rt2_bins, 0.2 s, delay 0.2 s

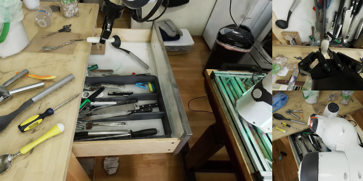R 622 -228 293, 36 -4 -93, -8 99 -7, 28. Camera 501 367 666, -4 -65 -76, -100 -1 6

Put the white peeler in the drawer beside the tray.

0 117 111 126 128 128 119 254
